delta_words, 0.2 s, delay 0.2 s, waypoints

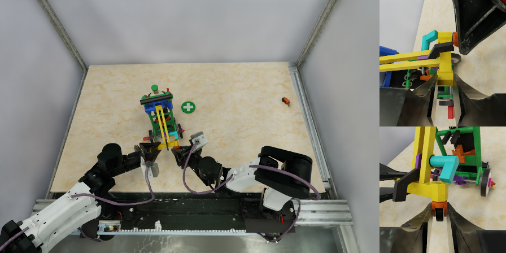R -83 816 364, -63 6 77, 74 34 58, 18. L -145 791 361, 86 22 46, 14 76 -64, 21. Camera 946, -3 87 49, 100 4 0

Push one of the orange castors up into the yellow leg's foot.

R down 2 tipnear 1 tipright 1 close 15 L right 0 close 13
